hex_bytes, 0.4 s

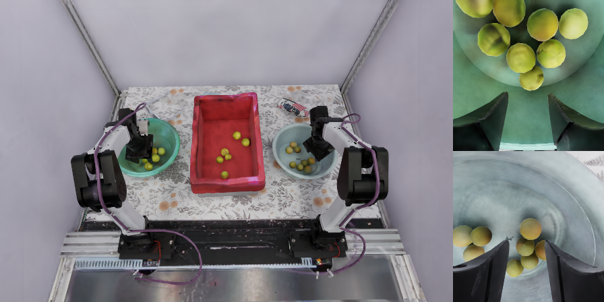R 354 885 501, 36 91 21, 52 0 -86, 45. L -342 886 479, 0 97 24, 100 0 1, 48. Camera 956, -1 86 50, 100 1 0

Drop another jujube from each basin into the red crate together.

7DF8218778008008007917EB8048548068CD7FB6F4
